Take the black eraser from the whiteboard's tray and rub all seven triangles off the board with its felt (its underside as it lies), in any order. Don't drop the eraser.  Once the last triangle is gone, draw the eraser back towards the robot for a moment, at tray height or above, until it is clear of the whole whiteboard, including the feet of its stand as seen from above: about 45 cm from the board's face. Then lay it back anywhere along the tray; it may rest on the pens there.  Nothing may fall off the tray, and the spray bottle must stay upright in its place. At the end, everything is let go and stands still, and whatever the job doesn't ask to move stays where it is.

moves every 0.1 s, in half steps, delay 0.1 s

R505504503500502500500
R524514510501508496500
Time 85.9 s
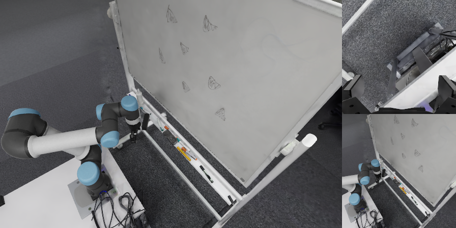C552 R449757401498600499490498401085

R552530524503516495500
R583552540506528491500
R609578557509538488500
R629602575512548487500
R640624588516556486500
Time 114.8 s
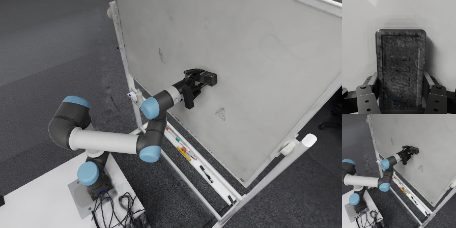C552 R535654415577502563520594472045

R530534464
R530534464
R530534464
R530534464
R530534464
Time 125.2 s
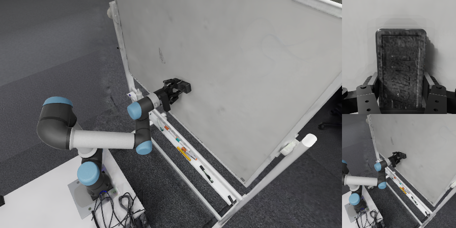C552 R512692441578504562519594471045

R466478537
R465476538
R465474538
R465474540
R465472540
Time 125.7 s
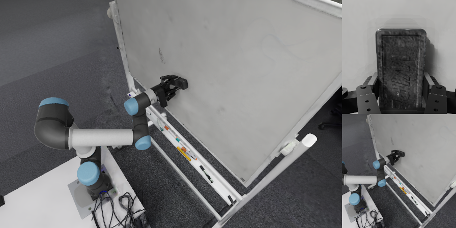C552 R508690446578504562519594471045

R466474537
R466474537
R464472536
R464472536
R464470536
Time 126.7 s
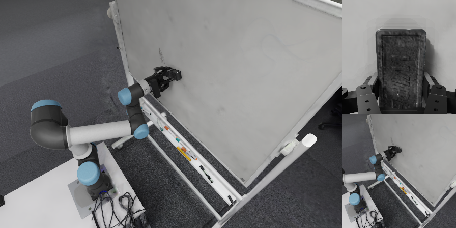C552 R500684457578504562519594471045

R466470537
R466470537
R466470537
R466472537
R466472537
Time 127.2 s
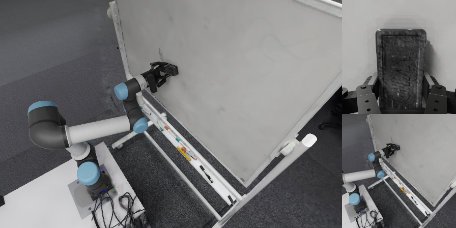C552 R496681462578504563519594471045

R466474537
R468474535
R471476538
R473478539
R475478541
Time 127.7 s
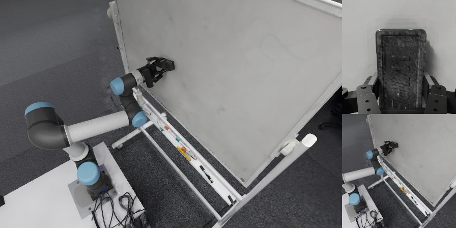C552 R491677467578503563519594471045

R475480541
R477480541
R477480541
R475480541
R475482539
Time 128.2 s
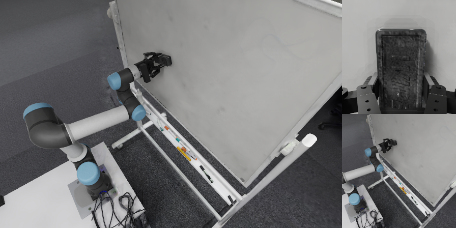C552 R487673473578503563519594471045

R475482539
R473482539
R473482540
R473482540
R473482540
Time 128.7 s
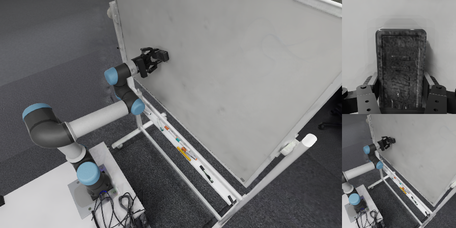C552 R484670478578503563520594471045

R473482540
R473484540
R473484540
R456468519504508507490
R440452499511516515490
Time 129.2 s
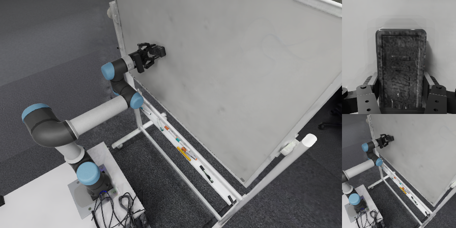C552 R479667483578503562519594471045

R416428474516526525490
R396404454521536530490
R379384440524542535490
R402404448520534528490
R397398442522536528490
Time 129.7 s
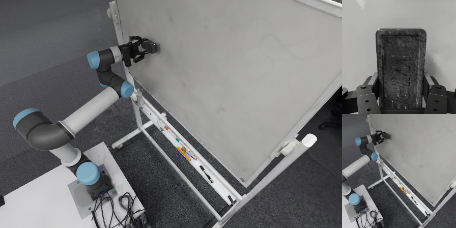C552 R468657481585509551503597477045

R392394439523538529490
R381384432524542533490
R405404444520534526490
R398398438522536528490
R394396437522536528490
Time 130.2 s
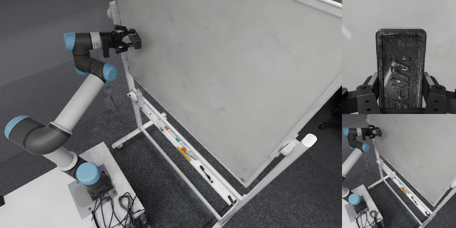C552 R453643473592519535484598489045

R383388432524542533490
R376382430526544536490
R403408444520536528490
R410416448518532525490
R416422451517532523490
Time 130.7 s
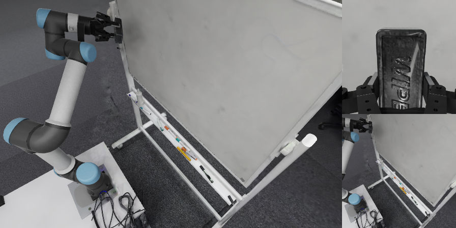C552 R437627464593532520467594505045

R437442465512524518490
R457462474509516513490
R477480486504510507490
R489492493
R500500500500500500490
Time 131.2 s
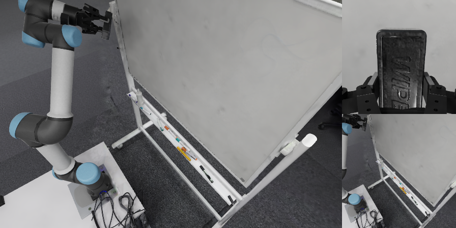C552 R429619459591539511460590515045

R500500500
hold
hold
R500496494
R498496493
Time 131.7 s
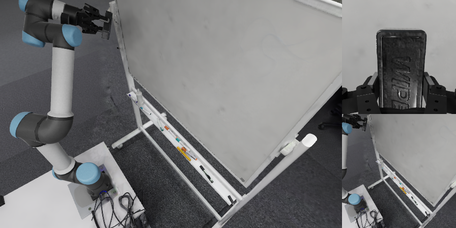C552 R429619459591539511460590515045

R498496493
R500496494
R499498496
hold
hold
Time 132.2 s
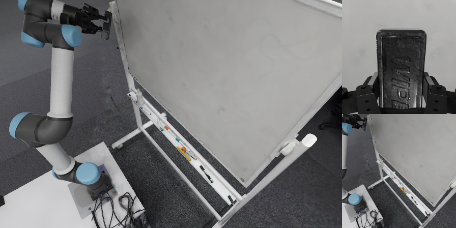C552 R429619459592539512460590515045

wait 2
R498504499
R492512498498498501490
R482526491493496504490
R469544486488492505490
R455564476482488506490
R441586466476484506490
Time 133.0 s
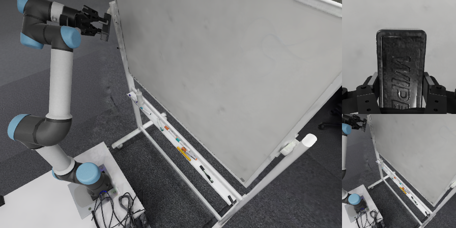C552 R427621457591540512459590512045

R429610457471480507490
R420634444467476508490
R414658432463472509490
R410682419458470510490
R408704408456468509490
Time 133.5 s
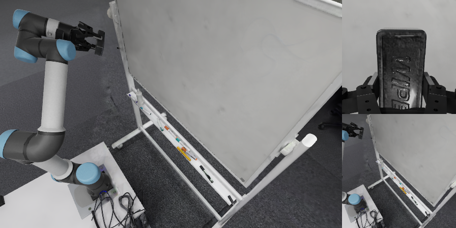C552 R417638450588545515455589494045

R409726396454468509490
R431678418465474507490
R434692411463474507490
R436704403463474507490
R436732390459472506490
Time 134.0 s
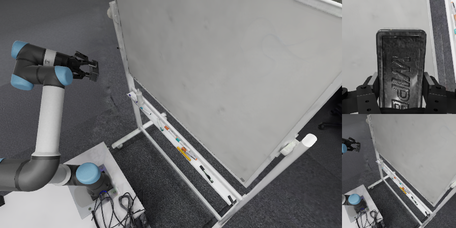C552 R405667437583552517454583469045

R451688411468478504490
R452700405466478504490
R458710400466476504490
R458726392464476503490
R468680415472480503490
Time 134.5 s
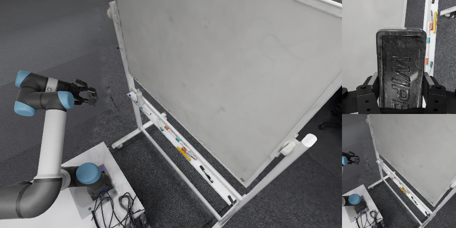C552 R397698422580557517457575449045

R471682414473480501490
R476676417473482501490
R478676418473482501490
R481668423475484502490
R486644434479486501490
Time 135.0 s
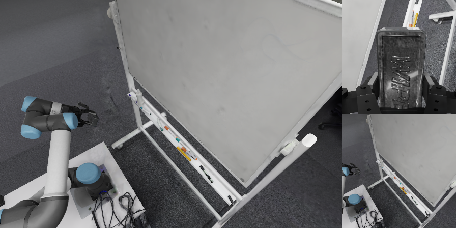C552 R393726408578561516462566435045

R490608452484490500490
R494570469490492499490
R496540482494496500490
R496522491
R497510497
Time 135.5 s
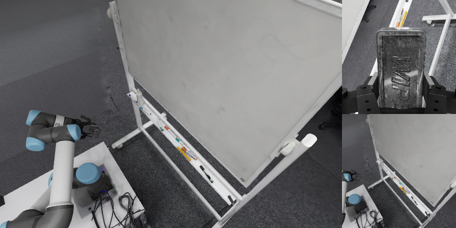C552 R392741401577562515466561428045

R498506499
R498504499
R499506504
R501512519495502505490
R504522540489506510490
